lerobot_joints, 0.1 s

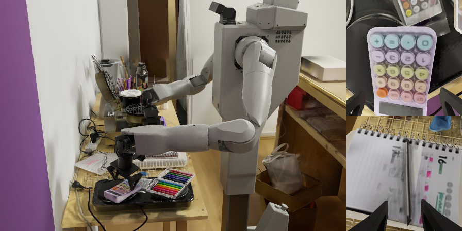R joints -24 -41 46 105 1 -28 68, 455 -27 137, -11 63 -76, 98 18 0, 40. L joints 30 54 -37 -82 -28 -30 75, 594 412 113, 8 -19 -98, -74 65 -19, 89. Camera 516 1806 912, -8 -94 -34, -100 9 0
{"right_j1.pos": -24.5, "right_j2.pos": -40.8, "right_j3.pos": 46.1, "right_j4.pos": 105.2, "right_j5.pos": 0.6, "right_j6.pos": -27.8, "right_j7.pos": 68.1, "right_grip.pos": 44, "left_j1.pos": 29.5, "left_j2.pos": 54.3, "left_j3.pos": -36.8, "left_j4.pos": -82.0, "left_j5.pos": -28.0, "left_j6.pos": -29.6, "left_j7.pos": 75.1, "left_grip.pos": 99}

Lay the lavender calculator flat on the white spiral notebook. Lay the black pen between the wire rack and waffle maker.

{"right_j1.pos": -24.5, "right_j2.pos": -39.1, "right_j3.pos": 47.3, "right_j4.pos": 103.6, "right_j5.pos": 1.5, "right_j6.pos": -27.0, "right_j7.pos": 67.3, "right_grip.pos": 44, "left_j1.pos": 28.9, "left_j2.pos": 53.9, "left_j3.pos": -37.0, "left_j4.pos": -80.6, "left_j5.pos": -29.5, "left_j6.pos": -29.7, "left_j7.pos": 73.3, "left_grip.pos": 100}
